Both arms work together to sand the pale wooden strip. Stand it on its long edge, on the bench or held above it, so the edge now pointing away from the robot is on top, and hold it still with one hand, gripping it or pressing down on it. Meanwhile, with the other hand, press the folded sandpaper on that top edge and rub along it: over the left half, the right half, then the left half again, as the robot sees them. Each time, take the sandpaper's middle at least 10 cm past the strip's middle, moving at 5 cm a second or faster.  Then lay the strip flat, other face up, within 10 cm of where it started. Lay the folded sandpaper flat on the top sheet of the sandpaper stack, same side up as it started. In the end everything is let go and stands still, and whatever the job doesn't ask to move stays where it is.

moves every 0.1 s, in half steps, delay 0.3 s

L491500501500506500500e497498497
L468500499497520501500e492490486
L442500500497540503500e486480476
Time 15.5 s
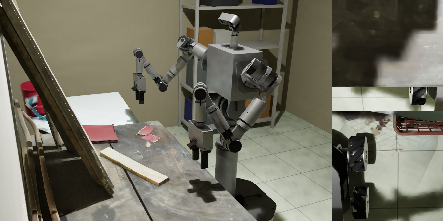C520 R457682797499600500465500594072e493663818 L536681586503600498466503594072e571663596

L421502505495556502500e481470465
L411508510496564501500e477462458
L412514513496568499500e474456454
L417520510499566497500e476452455
L427528507502562494500e478448456
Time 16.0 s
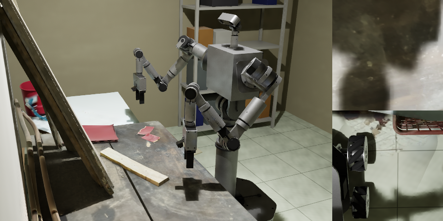C520 R457682797499600500465500594072e493663818 L518682589498600496508504600072e567658590

L440532501502554494500e481450459
L453532494502544494500e486454463
L466528489501534496500e490460469
L476520485501522498500e494470476
L488512487501512498500e497482486
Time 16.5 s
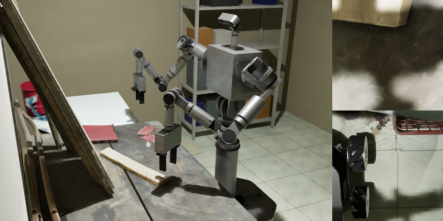C520 R457682797499600500465500594072e493663818 L499689592499600499561501580072e562647581

L499506491e500492494
L502502494
L502500494
L502500494
L501502496
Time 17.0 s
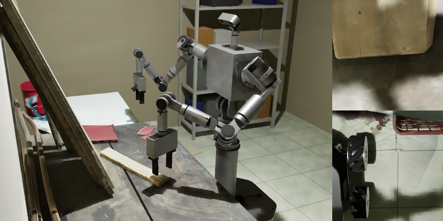C520 R457682797499600500465500594072e493663818 L496692591500600500570500572072e560641577

L503502497
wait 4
R498502493500496500500e499500496
R497506473498484499500e498500487
R496512447497468497500e497500473
R497518420495454496500e496498458
R497522397493440495500e496496447
R502524377493430495500e495494438
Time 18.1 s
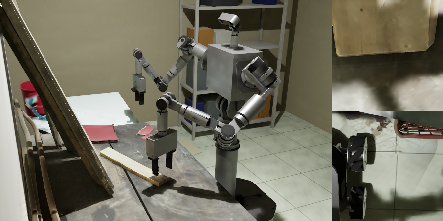C520 R456684792500600499454501589072e493663814 L496692591500600500569500572072e560641577

R512524364492424497500e495490432
R521524354494416498500e497488427
R532524350494412500500e498482423
R540524351495412502500e502480424
R548524358497414503500e504476425
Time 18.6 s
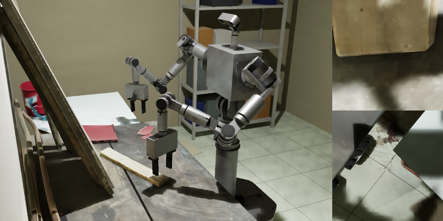C520 R458690759506600495409508540072e492661799 L496692591500600500569500572072e560641577

R553522368499416504500e505474427
R552520383500420506500e506472432
R548520398502426507500e508472439
R544520414502436507500e509474446
R538518431502446507500e510478455
